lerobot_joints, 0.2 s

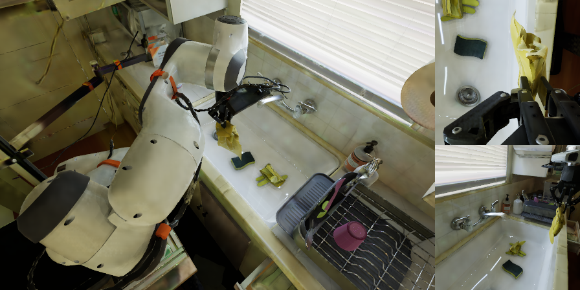R joints -110 61 125 -135 -46 90 -57, 401 -43 436, 0 1 -100, -100 -3 0, 17. Camera 60 -463 1006, 36 50 -79, 81 -59 0
{"j1.pos": -110.0, "j2.pos": 60.9, "j3.pos": 125.4, "j4.pos": -134.6, "j5.pos": -45.7, "j6.pos": 89.7, "j7.pos": -57.4, "grip.pos": 19}

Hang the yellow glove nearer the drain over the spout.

{"j1.pos": -109.4, "j2.pos": 59.7, "j3.pos": 124.7, "j4.pos": -133.1, "j5.pos": -45.5, "j6.pos": 90.2, "j7.pos": -55.8, "grip.pos": 1}
